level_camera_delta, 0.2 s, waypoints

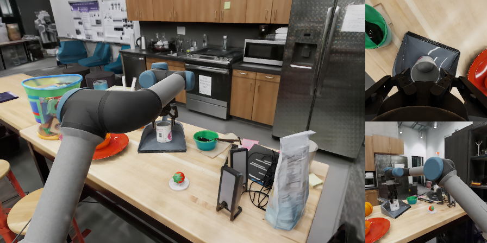R -114 525 1043, 0 99 -12, -95 -4 -30, 85. Camera 611, -2 44 90, 100 4 0

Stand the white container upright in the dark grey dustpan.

R500457505500500500501
